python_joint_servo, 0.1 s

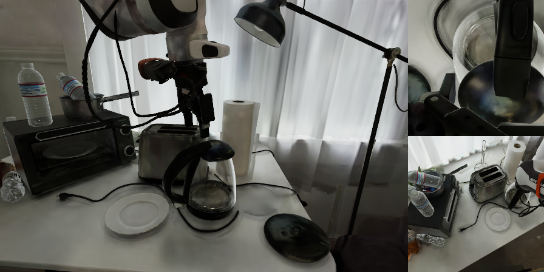R joints -12 -8 -2 -132 -4 131 33, 507 -130 244, 11 -8 -99, 69 72 2, 88. Camera 47 -304 403, 90 30 -33, 32 -95 2
arm.servo_j([-0.209, -0.140, -0.028, -2.305, -0.071, 2.293, 0.581])
arm.gripper.move(0.088)

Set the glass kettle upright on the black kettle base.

arm.servo_j([-0.208, -0.125, -0.017, -2.322, -0.075, 2.324, 0.613])
arm.gripper.move(0.079)
